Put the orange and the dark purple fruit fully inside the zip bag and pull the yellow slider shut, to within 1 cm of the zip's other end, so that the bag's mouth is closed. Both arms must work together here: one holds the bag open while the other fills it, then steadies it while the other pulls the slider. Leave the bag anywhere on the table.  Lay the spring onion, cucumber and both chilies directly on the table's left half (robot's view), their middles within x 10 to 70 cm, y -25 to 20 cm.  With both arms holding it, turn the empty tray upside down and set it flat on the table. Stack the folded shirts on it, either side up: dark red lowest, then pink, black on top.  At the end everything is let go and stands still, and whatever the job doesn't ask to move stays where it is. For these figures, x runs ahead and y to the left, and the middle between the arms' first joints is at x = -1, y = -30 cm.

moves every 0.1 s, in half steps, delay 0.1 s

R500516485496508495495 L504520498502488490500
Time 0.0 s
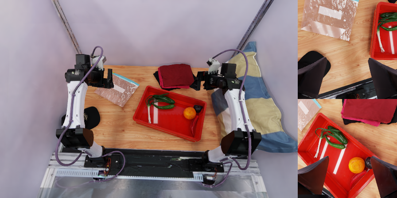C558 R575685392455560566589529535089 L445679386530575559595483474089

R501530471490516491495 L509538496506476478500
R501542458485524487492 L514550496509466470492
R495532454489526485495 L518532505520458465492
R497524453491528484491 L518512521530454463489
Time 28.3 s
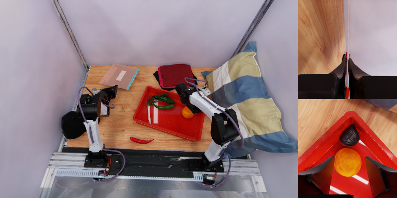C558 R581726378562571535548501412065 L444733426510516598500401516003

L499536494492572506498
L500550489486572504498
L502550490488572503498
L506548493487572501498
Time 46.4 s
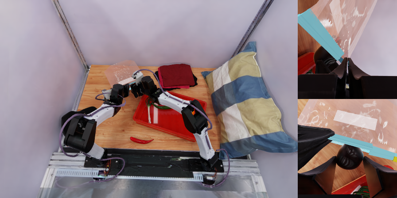C558 R481720410436544563570501571057 L469708409499542591477411540002

R481468526512496512490 L496498502
R486466522511496510490
R487464519511496510490
R487462519511496510490
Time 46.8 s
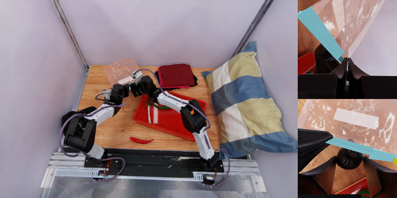C558 R480721411436544563570501571057 L469708409499541591477411540002

R487466519511496510490
R487466519511496510490
R488468516511496510490
R491472515510498509490
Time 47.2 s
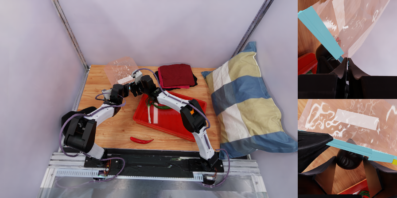C558 R479720412435543562569501572057 L468708409498541591477411539002

R492474512510498507490
R495476509509500505490
R497480508506500504490 L505506496
R499484507506502504490 L507508495
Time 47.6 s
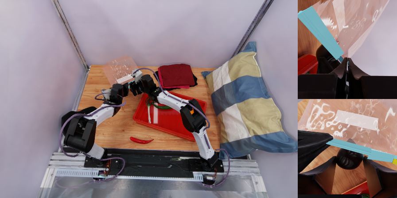C558 R478719413433540562568501573057 L467707410496540592476411538002

R498486505 L507510495
R501494502 L507510495496504502499
R500496500 L507510495495504502499
L507510495495504502499
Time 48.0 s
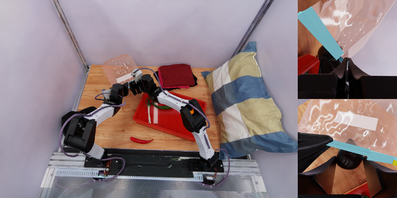C558 R478717413432538563568500573057 L467707410496539592475411537002

L507510495495504502499
L506512493495504502499
L506512493495504502499
L506512493495504502499
R501492497 L506512493495504502499
R503484497 L506512493495504502499
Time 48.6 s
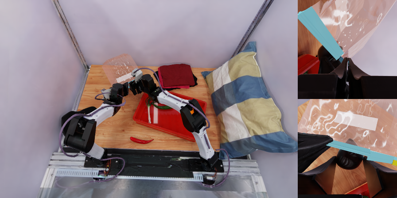C558 R478717413432538563569500573057 L467706410496539592475411537002

R504478494 L504512494496504502499
R504470494 L504512494
R504472494 L504510494
R505470496 L504510494
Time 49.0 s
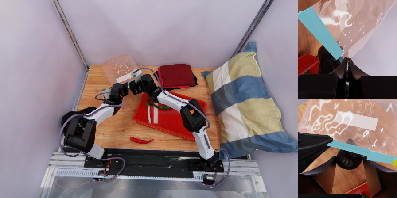C558 R478717413433538563569500573057 L468707410496540592475411538002

R505468498 L505508496
R505466498 L503506497
R504466498 L503506497
R504466498 L503506497
R504464498 L503506497
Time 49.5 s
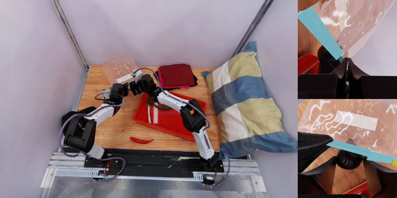C558 R478718413433539563568501573057 L468707410497541591475411539002

R502464499 L503504497
R500464500 L501504497
R499466503504500505490
R498470505505500507490 L497504499
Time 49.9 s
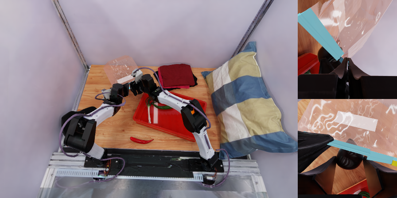C558 R479717412434541563569501573057 L468707410498541591476411539001

R496476506504500505490 L497504499
R493480505504498505490 L499506498
R493484503504498505490 L498508496
R493488505504498505490 L498508496
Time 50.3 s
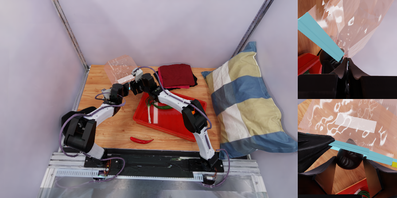C558 R479715412434540563569501572057 L468707410498540592475411538001

R495492502 L498508496
R495492502 L500508496
R495492502 L501504497
R495494502
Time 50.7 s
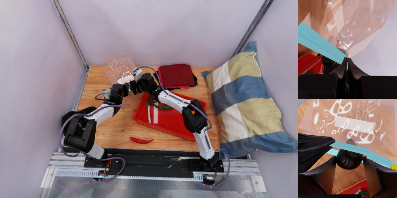C558 R479715412433540563569501573057 L468707410497540592475411538002

R497494503
R497496503
R497496503
R497498503
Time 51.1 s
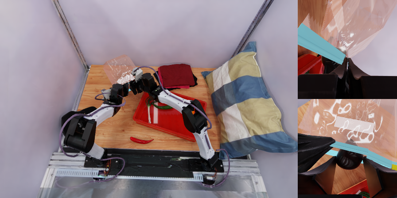C558 R478714412433539563568501573057 L468707410497540592475411538002

R499498503 L504504498
L504504498
L504504498
L504504498
R499500503494504492490 L504504498
R498502505484508483490 L504504498
R500504509476512476490 L504504498
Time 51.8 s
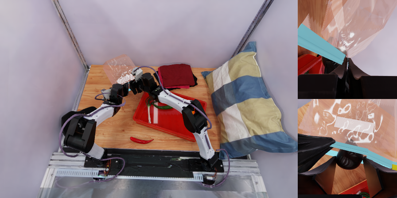C558 R478713412433539562568501573057 L467706410496539592475410537002

R503520512471516469490 L505512496495502502499
R512552508474516470490 L512526493489506505499
R518564505479512477490 L518538490485510505499
R521566502485510480490 L521540489483512505499
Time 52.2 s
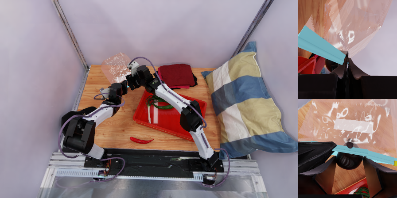C558 R476706413437548561571502571057 L465702411493534594472409531002

R517562504488508483490 L519538489485510505499
R513556505490508487490 L516532493487508506499
R510552509493508490490 L515528494489508505499
R510546509494506492490 L515524495491508504499
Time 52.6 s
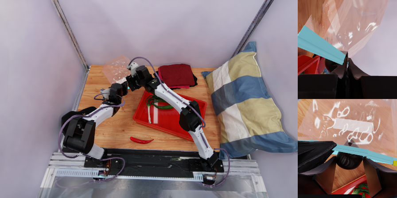C558 R477709412440553560571502570057 L466704410495537593473410534002

R511542510496506491490 L516520497493508503499
R511540510496506491490 L516518497493508503499
R511536510497506493490 L516516497495508502499
R512532512497506493490 L517514499497508503499
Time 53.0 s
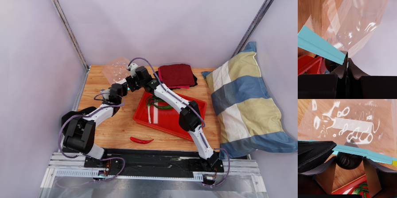C558 R477710412440554559572502570057 L466706410494539592474411536002

R512530512498506495490 L517512499497508503499
R510530513498506495490 L517512499497508503499
R510530513498506495490 L517512499496508502499
R510530513499506494490 L517512499496508502499
R512530512499506494490 L517512499497508503499
R512530512499506494490 L517512499497508503499
R510530513498506495490 L517512499496508502499
R510530513498504495490 L517512499496508502499
R510530513498504495490 L517512499496508502499
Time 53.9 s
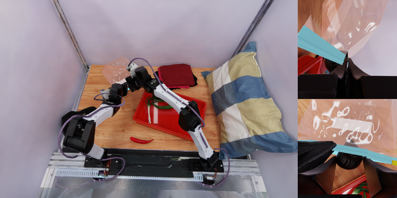C558 R477711412441555559572502570057 L466706410494539592474411537002

R510526513498504495490 L517510499498508501499
R512524512500504496490 L517506499499508503499
R510522513500504496490 L517506499499508503499
R510522513500504496490 L517506499498508501499
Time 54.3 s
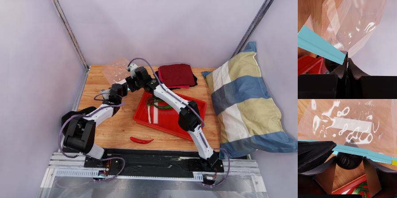C558 R477711412441555559572502570057 L466706410494540592474411537002

R510522513500504496490 L517506499498508501499
R512524512500504496490 L517506499498508501499
R512522512500504496490 L517506499499508503499
R510524513500504496490 L517506499499508503499
R510524513500504496490 L517506499498508501499
R510524513500504496490 L517506499498508501499
R512524512500504496490 L517506499499508503499
R510524513494512507490 L517506499498508501499
R511524515488518518490 L517506499498508501499
R511524515482524530490 L517506499498508501499
R513522514481526537490 L518504501500508500499
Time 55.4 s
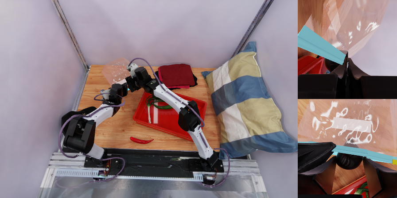C558 R476712411441555559574507567057 L465708409494541591475411538002

R516510517481528541490 L521496502502508499499
R520496520483530545490 L519482505507508497499
R524488520482530547490 L520474506510508493499
R526488519480530548490 L521474508510508493499
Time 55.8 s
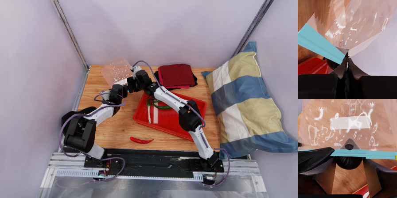C558 R475716412439550561578525557057 L465711408493545589477412543002

R526484515485524535490 L520474506510506493499
R525482511489516525490 L517474508510504493499
R523482507493512514490 L514476507510504493499
R524482509494512511490 L514476507510502493499
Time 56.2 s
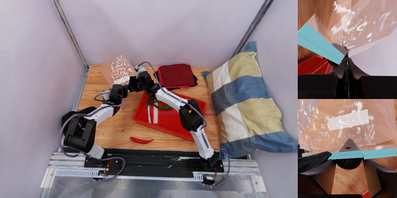C558 R475717413437546563578537550057 L466711408495545589478412543002

R524482509494512511490 L514476507510502493499
R524482509494512511490 L514476507510502493499
R523482507496512511490 L514476507510502493499
R524482509496512511490 L514476507508502492499
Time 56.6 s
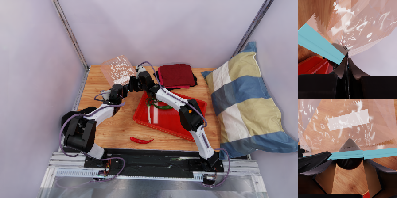C558 R475717413437546563578538550057 L466711408495544589479412542002

R524482509496512511490 L514478507508502492499
R524482509495512509490 L514478507508502492499
R523482507495512509490 L514478507508502492499
R523482507495512509490 L514478507508502492499
R524482509495512509490 L514478507508502492499
R524482509495512509490 L514478507508502492499
R524482509495512509490 L514478507508502492499
R528480503492514512490 L514478507508502492499
R530478498488516516490 L514478507508502492499
R532476493487518519490 L514478507508502492499
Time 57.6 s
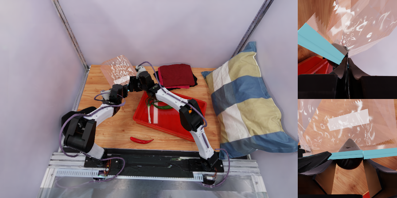C558 R475717413437545563578539549057 L466711408495544590479412542002

R535474489485518520490 L514478507508502492499
R531472491487516519490 L510478507508500494499
R527470488487516519490 L504478509508498494499
R527468486487516519490 L498480510508496494499
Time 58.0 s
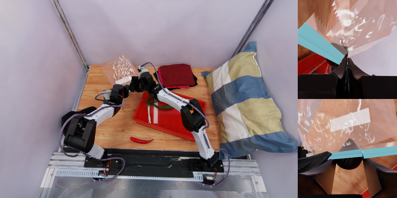C558 R477717412438545564578544544057 L468710408498544590479412542002

R524470485486514517490 L497484508507496495499
R522474486489512514490 L492486508505496496499
R519478487490508511490 L490490507504494498499
R518484486491506508490 L489494505
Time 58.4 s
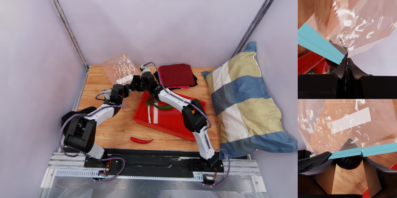C558 R478715412438543566577549540057 L469709409499542591478411540002

R517486484490506507490 L491496504
R517486484490506507490 L491496504
R513486485492504506490 L489496505
R510492489493502503490 L487496506
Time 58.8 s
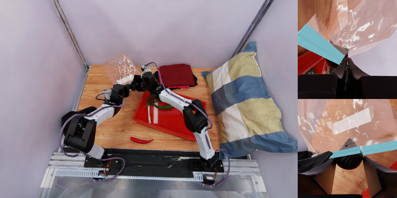C558 R480713411439543567577552538057 L470708409500541591477411540002

R502504490 L486500504499494503499
R500510489497498497490 L484506503499494503499
R500512489496496495490 L483506501497494503499
R500512489498496495490 L484506503497494503499
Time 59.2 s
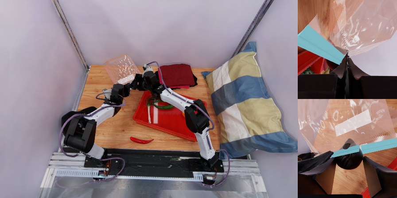C558 R481712411439542567576554535057 L470707409501540591476411539002

R499510492498496495490 L486506502499494503499
R499510492 L487506501
R499508494 L489504500
R499508494 L490502502
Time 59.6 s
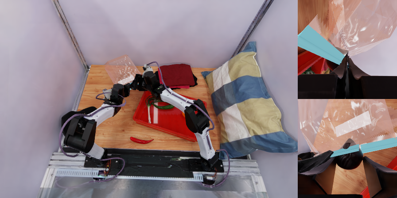C558 R481712411439543567576554535057 L470708409500541591477411540002

R500506496 L494502501
R499504498
R500504500
R501504502
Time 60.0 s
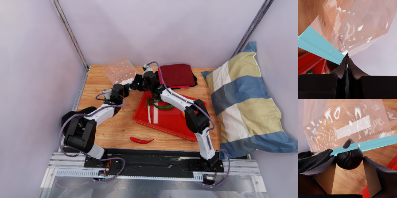C558 R481712411439543566577554535057 L469708409498542591477411540002

R501506502
R500504500
R500504500
hold
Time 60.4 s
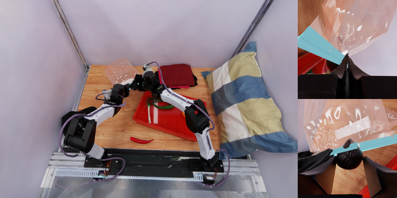C558 R481712411439544566577553536057 L469708409498542591477411540002

L503494501
L502494504
L502494504
L502494504
R511492486 L503494503
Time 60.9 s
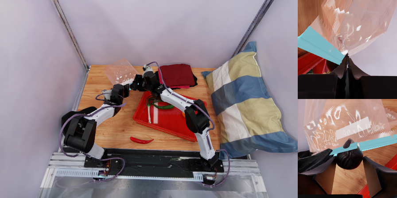C558 R481713410439544566577553536057 L469709409498542591477411540002

R522486471 L503494501
R537476455 L503496501
R545472443
R549466443 L486526508500502504499
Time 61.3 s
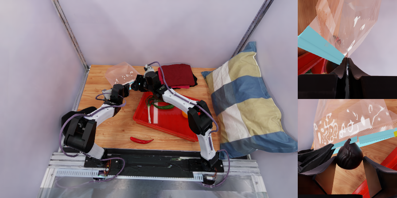C558 R484709407439544566577553536057 L469708409498540591476411539002

R553466446 L472554517498502510499
R544496457494500496490 L471546519501502508499
R530540469488500492490 L466532528510502507499
R516576482484500488490 L470512537519504505499
